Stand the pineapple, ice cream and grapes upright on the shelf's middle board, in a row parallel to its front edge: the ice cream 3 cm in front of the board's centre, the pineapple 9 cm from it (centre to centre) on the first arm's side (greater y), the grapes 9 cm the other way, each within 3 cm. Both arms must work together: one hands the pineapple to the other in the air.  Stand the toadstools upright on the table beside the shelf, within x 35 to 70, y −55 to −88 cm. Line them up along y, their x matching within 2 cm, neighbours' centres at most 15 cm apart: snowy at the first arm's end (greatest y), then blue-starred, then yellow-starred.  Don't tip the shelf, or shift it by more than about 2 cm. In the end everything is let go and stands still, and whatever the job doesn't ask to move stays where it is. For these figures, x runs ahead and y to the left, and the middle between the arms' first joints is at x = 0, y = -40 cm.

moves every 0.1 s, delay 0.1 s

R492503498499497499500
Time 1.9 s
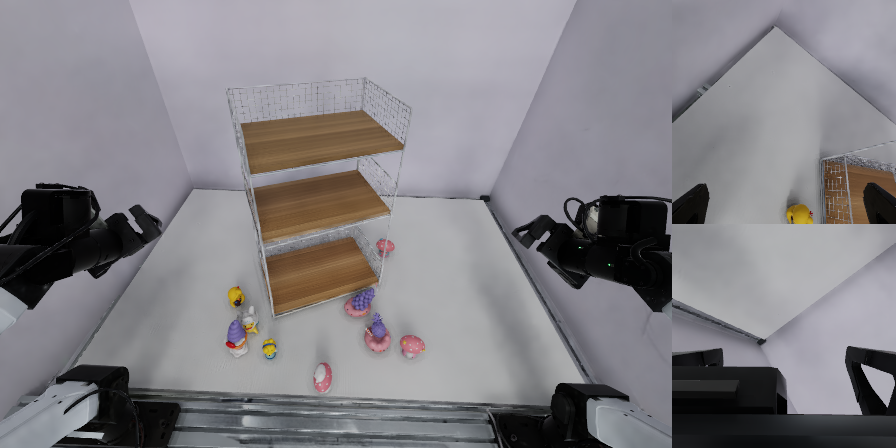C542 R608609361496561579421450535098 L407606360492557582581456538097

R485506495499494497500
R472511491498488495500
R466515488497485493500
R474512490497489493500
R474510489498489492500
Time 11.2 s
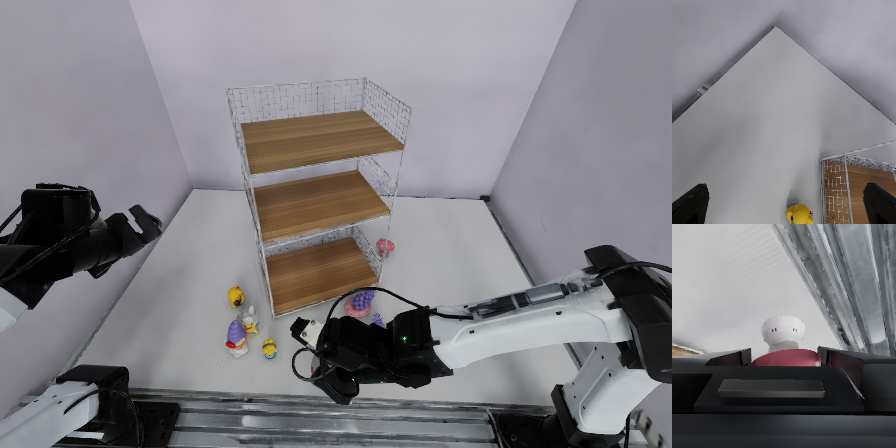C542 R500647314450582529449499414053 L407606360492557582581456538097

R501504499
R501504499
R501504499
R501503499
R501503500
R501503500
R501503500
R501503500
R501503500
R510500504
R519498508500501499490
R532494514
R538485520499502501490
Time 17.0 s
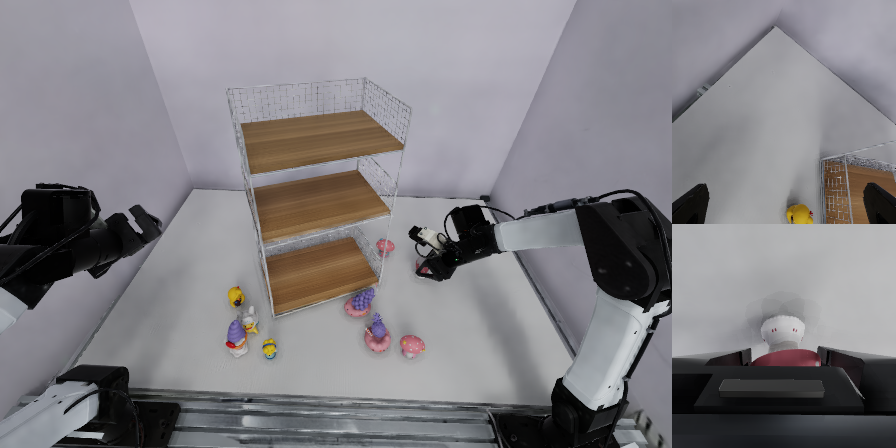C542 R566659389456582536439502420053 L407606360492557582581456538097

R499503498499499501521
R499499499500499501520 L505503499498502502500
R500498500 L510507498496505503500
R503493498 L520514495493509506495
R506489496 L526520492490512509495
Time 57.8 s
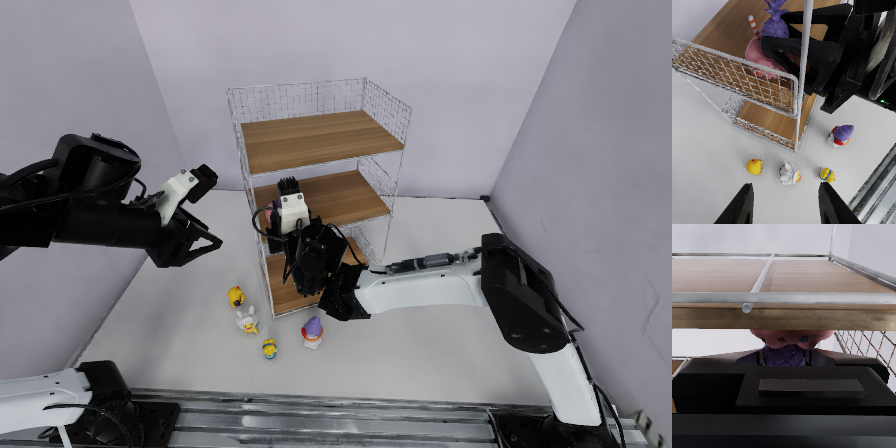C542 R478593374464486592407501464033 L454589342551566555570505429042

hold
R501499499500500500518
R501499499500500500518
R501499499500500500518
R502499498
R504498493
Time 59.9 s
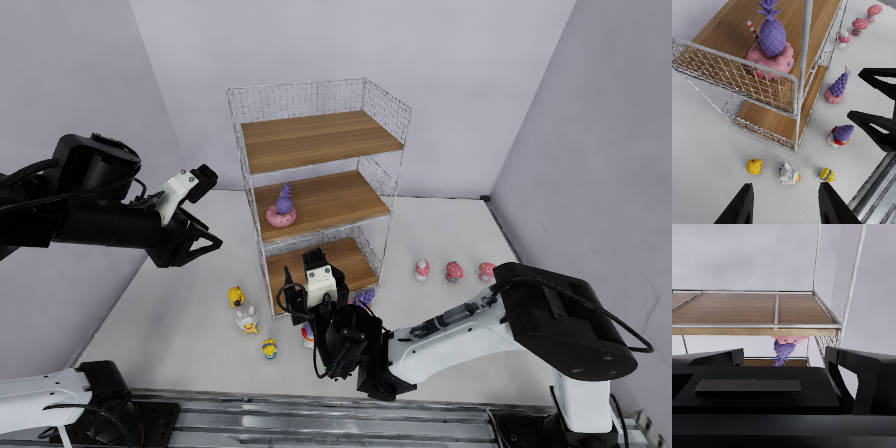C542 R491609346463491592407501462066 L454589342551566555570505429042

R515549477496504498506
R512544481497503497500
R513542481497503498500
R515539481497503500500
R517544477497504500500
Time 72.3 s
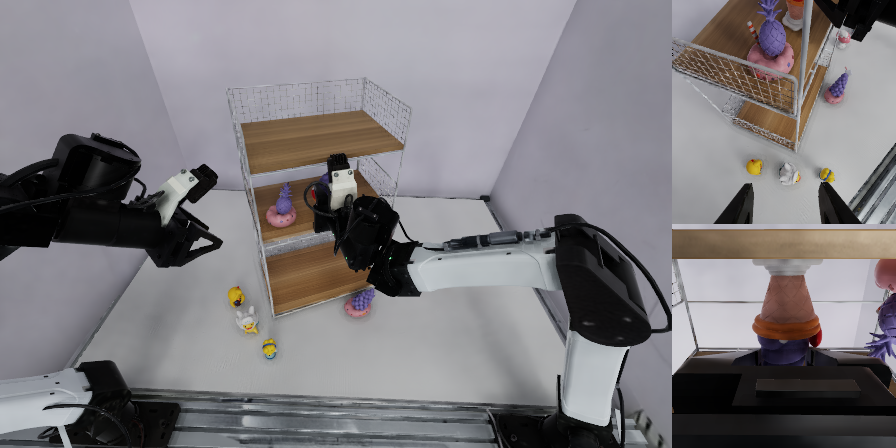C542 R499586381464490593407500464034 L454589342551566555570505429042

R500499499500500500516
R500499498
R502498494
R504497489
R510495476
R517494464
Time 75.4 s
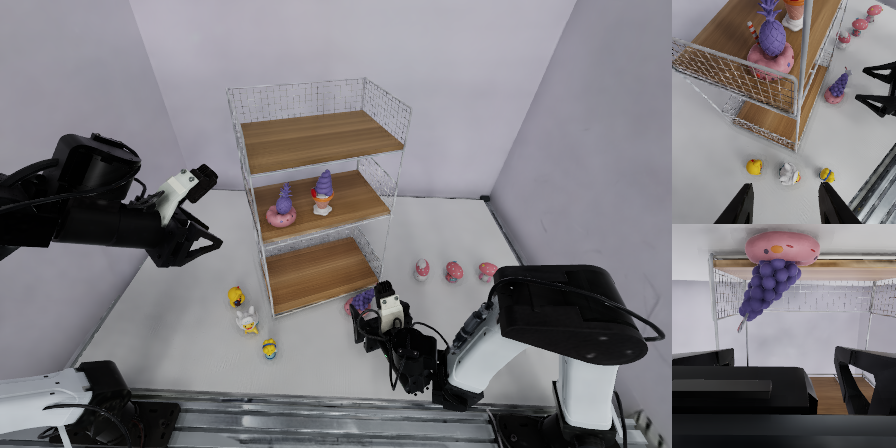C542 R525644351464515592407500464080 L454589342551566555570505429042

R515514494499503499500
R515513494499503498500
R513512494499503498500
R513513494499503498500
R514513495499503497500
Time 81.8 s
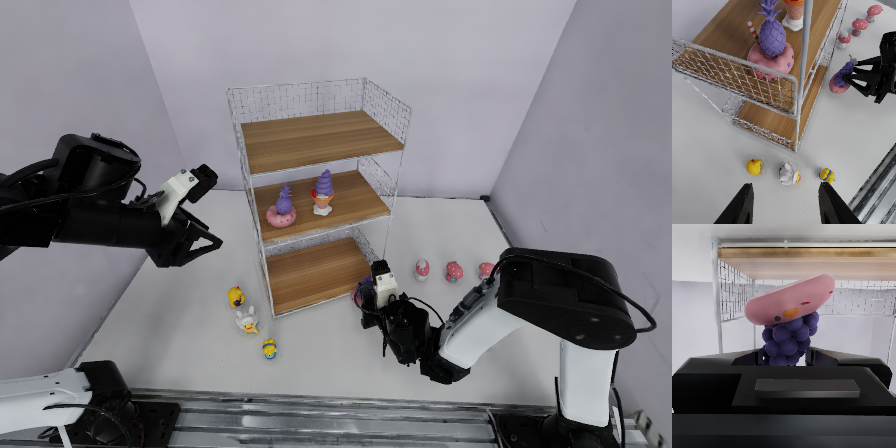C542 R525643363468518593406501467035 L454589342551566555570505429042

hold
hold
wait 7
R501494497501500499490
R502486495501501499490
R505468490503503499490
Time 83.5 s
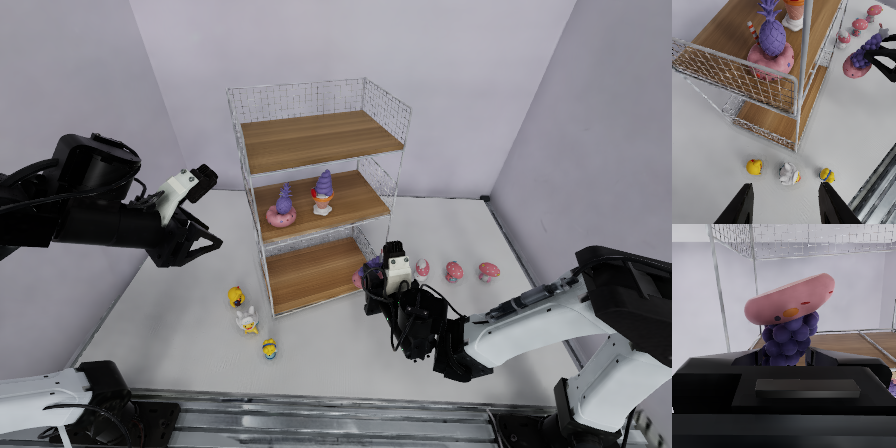C542 R526618358471507596404493472034 L454589342551566555570505429042

R505445502507511492490
R503446505507511491490
R500449513507511491490
R497451519508510492490
R494465526506508492490
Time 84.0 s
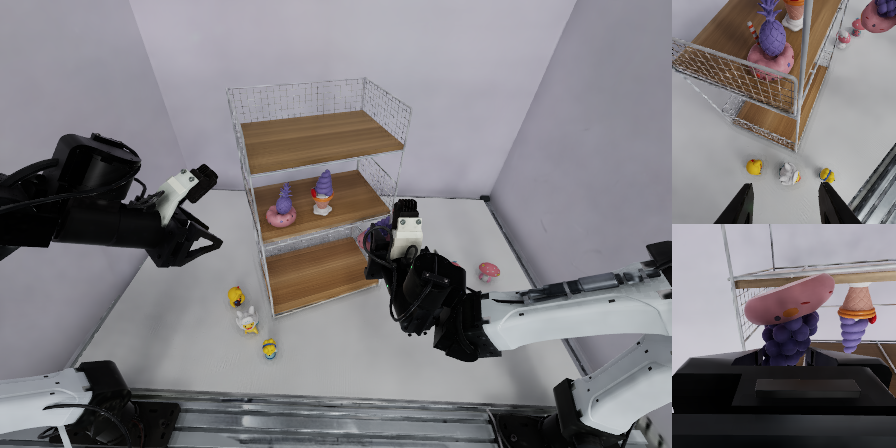C542 R527591359484496599402492484034 L454589342551566555570505429042

R492481533504506491490
R487503541502504490490
R483518545500501490490
R479523541500498490490
R478524536500496492490
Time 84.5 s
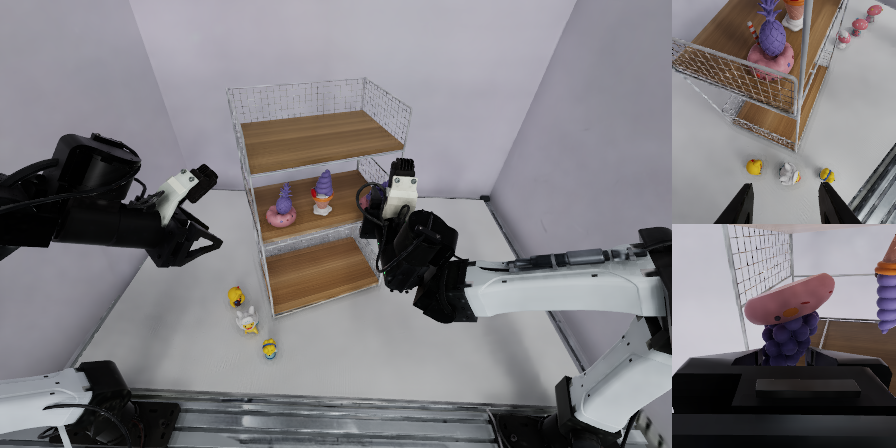C542 R527581371495490599400494495034 L454589342551566555570505429042

R478522530500495493490
R479521526500494495490
R482519523500495496490
R485516517500495496490
R486515514500495497490
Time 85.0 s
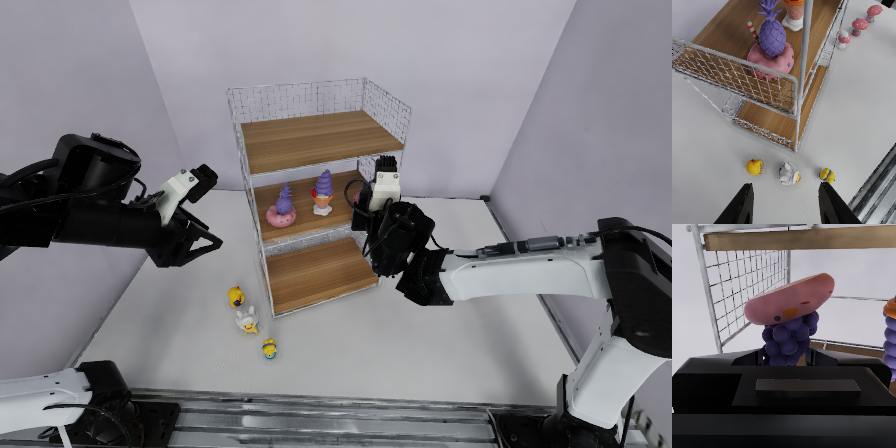C542 R524586381495491599400498495034 L454589342551566555570505429042

R486515513500495498490
R486515514500496498490
R486517515500496498490
R488516513499496498490
R488516512500496498490
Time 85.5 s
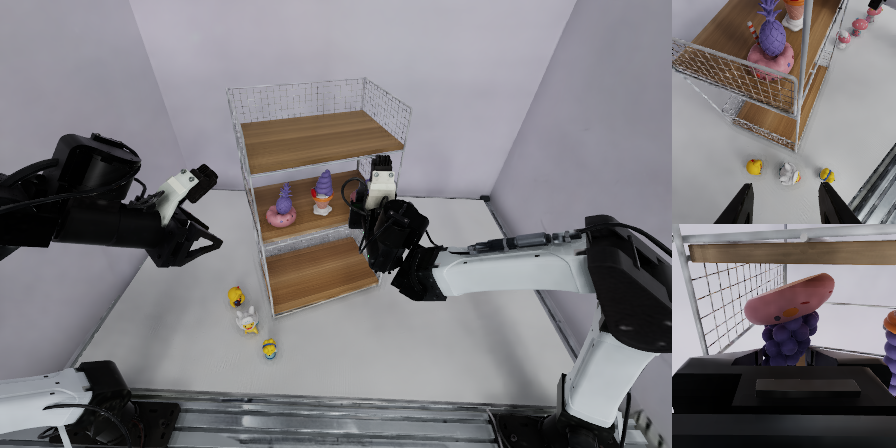C542 R523588384494491599400499494034 L454589342551566555570505429042

R489515512500496498490
R488515511500496498490
R489515509499497497490
R490513507499497498490
R490511506500497498490
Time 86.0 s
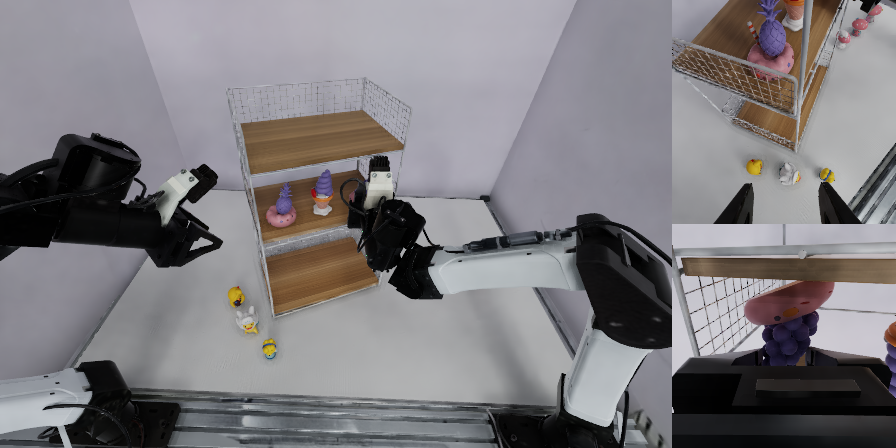C542 R523589386494491599400499494034 L454589342551566555570505429042

R490512506499497498490
R490513506499497497490
R492512505499497498490
R495509504499498498490
R497509502499498497490
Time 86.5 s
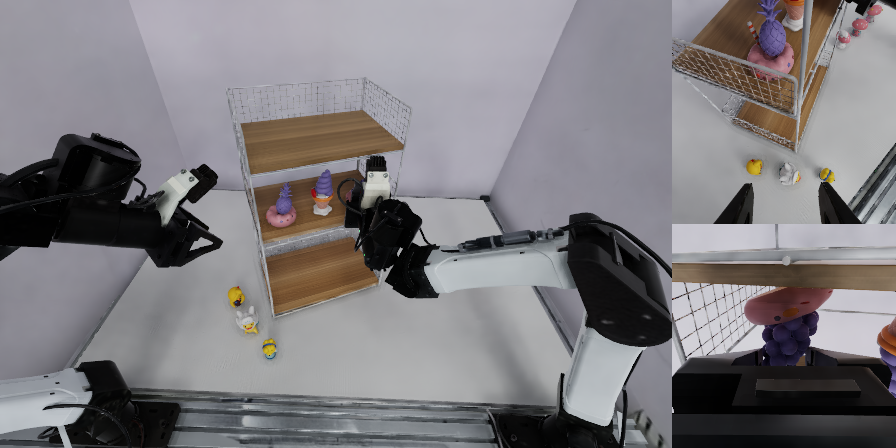C542 R521589387492490599400498492034 L454589342551566555570505429042

R498509501499499497490
R498509501499500497490
R499508500498500497490
R499508500498500497490
R499508500498500496490
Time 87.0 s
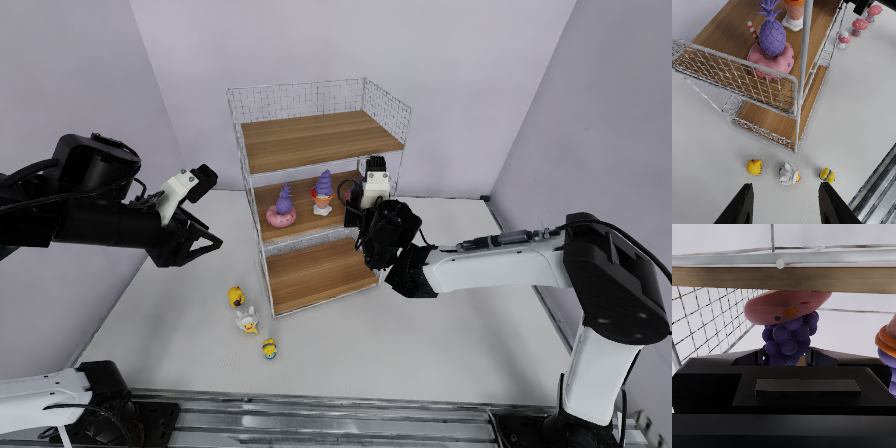C542 R520589387491489599400497491034 L454589342551566555570505429042

R500508500498500496490
R500508500498500496490
R500508500498500497490
R500508500498500497490
R500507500498500497490
R500507500498500497490
R500507500498500497490
R500507500499500497490
R500507500
R500506500
R500506500
R500506500
R500506500
R500506500
R500506499499500498524
R500506499499500498524
R500506499499500498523
R500487499503500505500
R500482496504500506500
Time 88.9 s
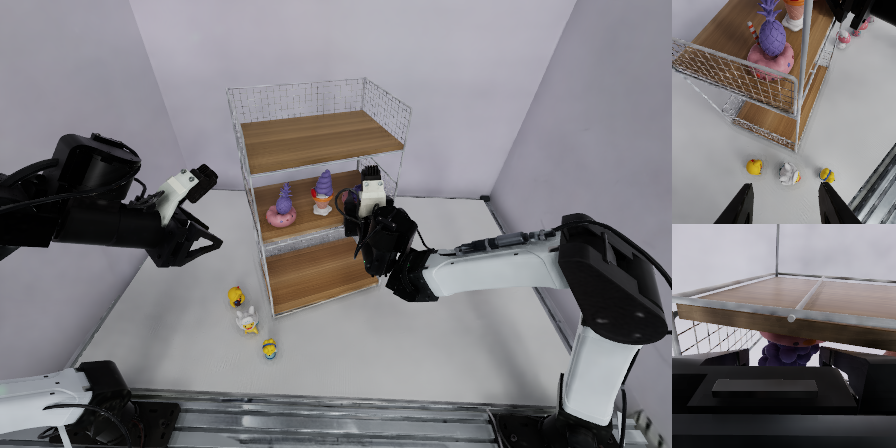C542 R520596387490495599401505490056 L454589342551566555570505429042

R500482494504500506500
R501480486503500506500
R503479479503501506500
R505475467503501506500
R507471458504501506500
R511466466504502508500
R514458471505504512500
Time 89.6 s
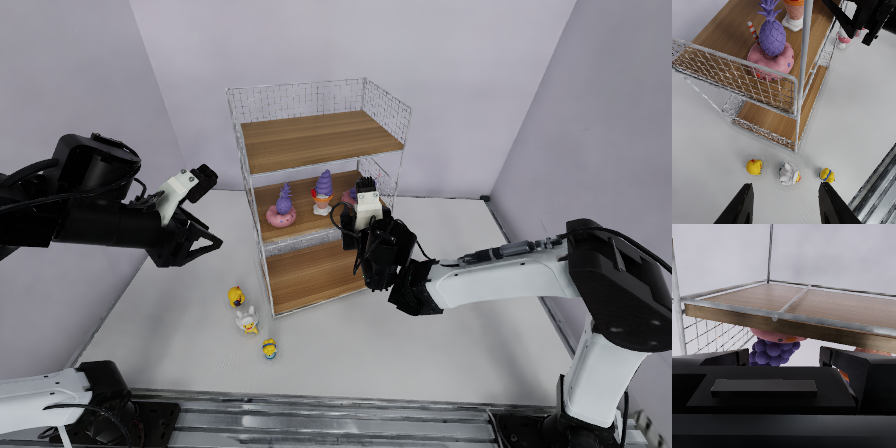C542 R518598379486498599401511487057 L454589342551566555570505429042

R517453476506505514500
R517455475505505514500
R515459475505504513500
R514460478505503513500
R515464485505504513500
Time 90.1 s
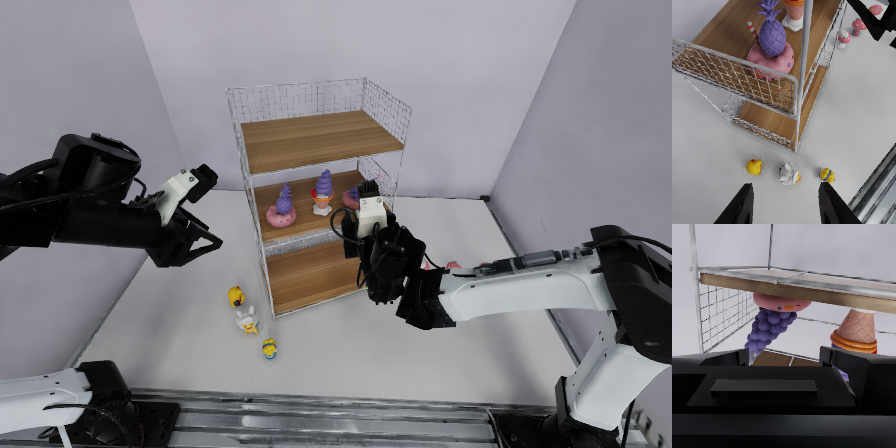C542 R519594371487497599401511487057 L454589342551566555570505429042

R515463484504504513500
R515459480504504513500
R514460482504503514500
R514462486504503514500
R515468493504503514500
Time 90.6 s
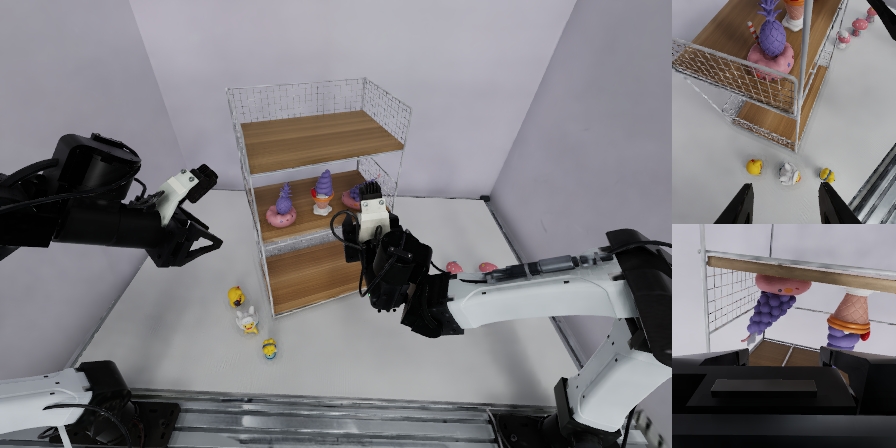C542 R519590366487496599401511488057 L454589342551566555570505429042

R514472495504503513500
R513473495504503512500
R512471495504503513500
R511472495504502513500
R508476496503501512500
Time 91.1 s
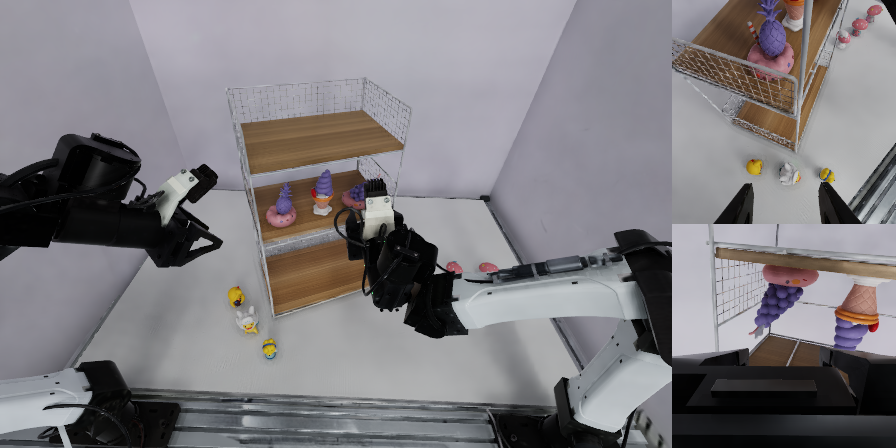C542 R521588365489494599401509490057 L454589342551566555570505429042

R504485498502500508500
R500494499501500504500
R497499500
R496501500
R496502501
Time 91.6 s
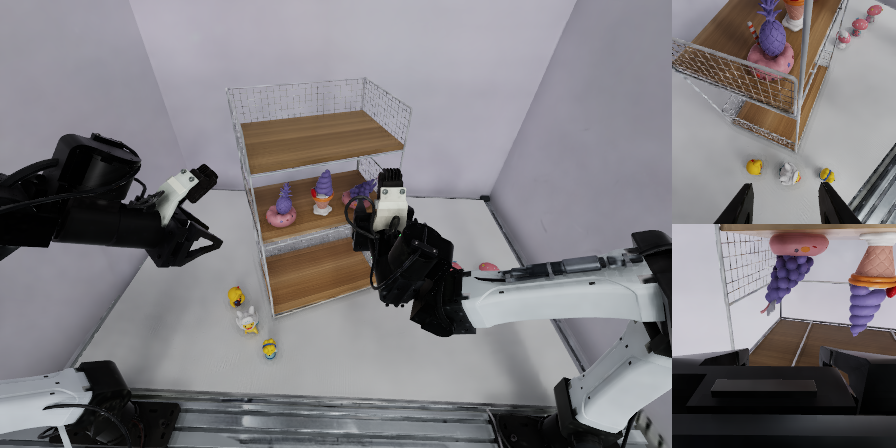C542 R524582364492491599400501492057 L454589342551566555570505429042

R497502501
R497502501
R497502501
R497502501
R497502501
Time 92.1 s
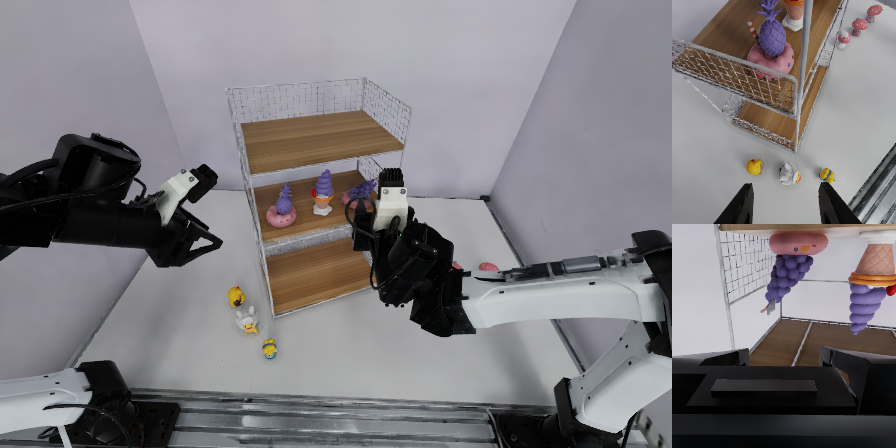C542 R524582364492491599400500492057 L454589342551566555570505429042

R497504501
R498504501
R498503501
hold
hold
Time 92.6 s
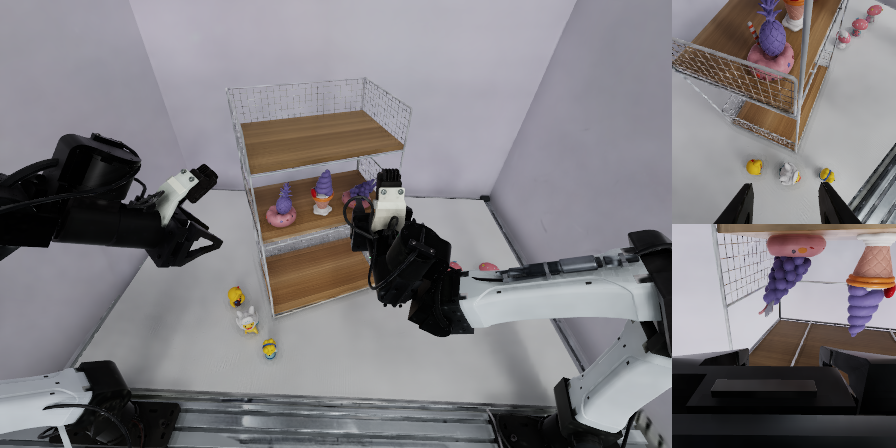C542 R523582365492491599400500492057 L454589342551566555570505429042

hold
hold
hold
hold
hold
hold
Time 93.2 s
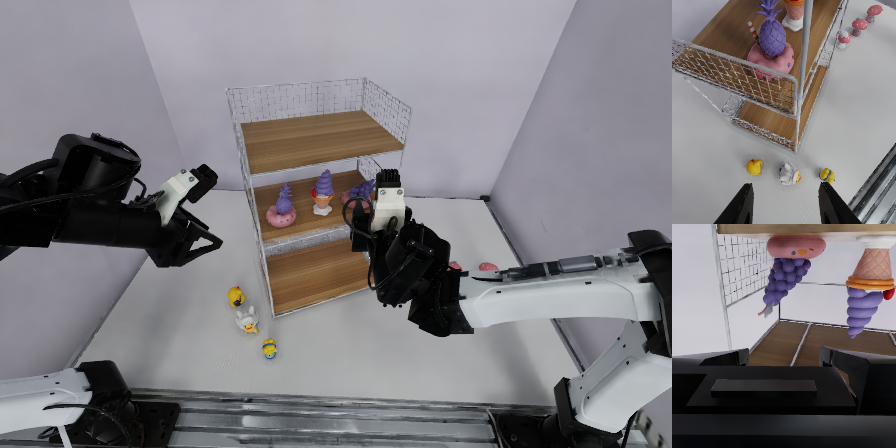C542 R523583365491491599400501491057 L454589342551566555570505429042

hold
hold
hold
hold
hold
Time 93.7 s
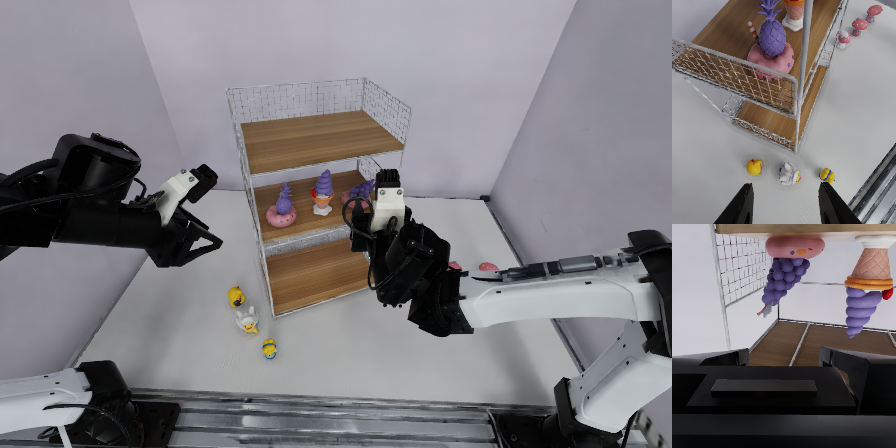C542 R523583365491491599400501491057 L454589342551566555570505429042

hold
hold
hold
hold
hold
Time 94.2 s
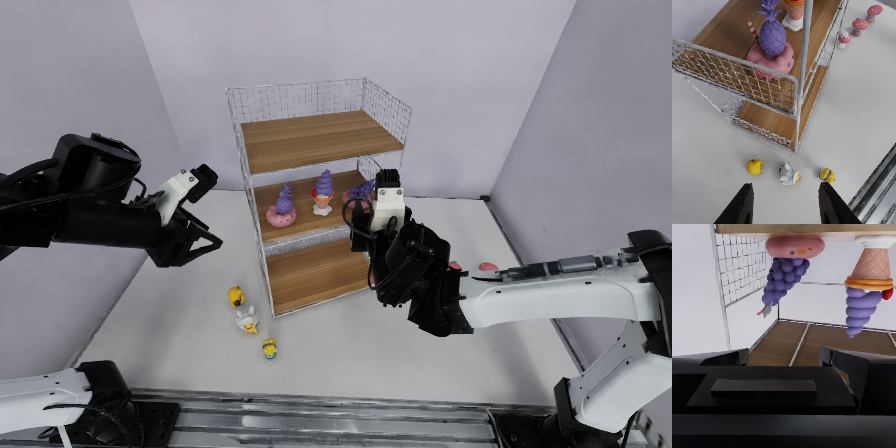C542 R523583365491491599400501491057 L454589342551566555570505429042

done
